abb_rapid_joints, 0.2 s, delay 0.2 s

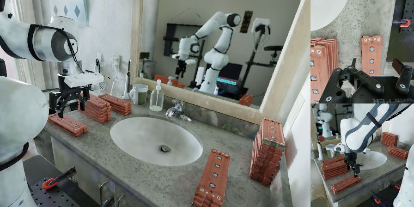R joints 30 -21 3 -162 2 140 -60, 302 192 76, -1 0 -100, -100 0 1, 88. Camera -44 -374 401, 81 45 -38, 52 -85 11
MoveAbsJ [29.8,-20.5,2.8,-161.6,2.2,140.5,-60.3], vmax, fine, tool0;
g_MoveTo 87.6;

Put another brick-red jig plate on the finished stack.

MoveAbsJ [32.0,-8.0,6.7,-159.4,2.2,151.5,-55.9], vmax, fine, tool0;
